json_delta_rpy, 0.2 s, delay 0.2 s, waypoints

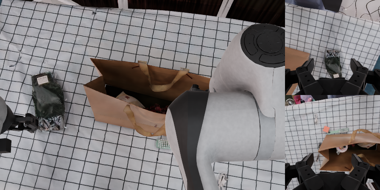R 417 -148 416, 1 -2 -100, 11 99 -2, 80. L 315 319 329, 0 0 -100, -23 97 0, 76. Camera 207 -17 1111, 30 5 -95, 17 -99 0

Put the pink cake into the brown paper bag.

{"right": {"position": {"x": 0.3, "y": 0.3, "z": 0.7}, "rotation": {"roll": 0.1, "pitch": 0.1, "yaw": 0.1}}, "left": {"position": {"x": 0.3, "y": -0.6, "z": 0.5}, "rotation": {"roll": -0.1, "pitch": -0.3, "yaw": -0.1}}}
